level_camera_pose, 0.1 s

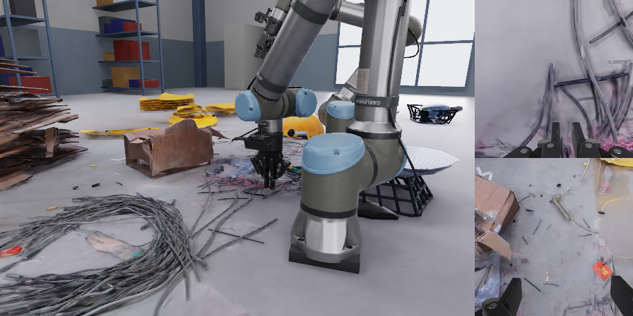R 96 -54 1517, -44 88 15, 34 1 94, 87. L 103 353 969, 1 100 0, -84 1 55, 16. Camera 377, 0 26 96, 100 0 0
R524487629456588515534501594087 L526588492501600500416501555016

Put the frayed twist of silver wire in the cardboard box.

L525580498500600500416500555016
